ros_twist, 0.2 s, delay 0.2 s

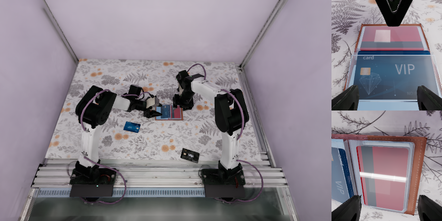R 359 -105 47, -2 20 -98, 2 -98 -20, 56. L 364 3 20, 2 -90 -43, -100 -3 0, 58. Camera -110 4 850, 49 -4 -87, 0 -100 4

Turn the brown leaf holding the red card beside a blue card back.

right_twist: {linear: {x: 0.000, y: 0.000, z: 0.000}, angular: {x: 0.00, y: 0.00, z: 0.00}}
right_gripper: {position: 0.056}
left_twist: {linear: {x: -0.001, y: 0.008, z: -0.004}, angular: {x: 0.01, y: 0.00, z: 0.01}}
left_gripper: {position: 0.058}
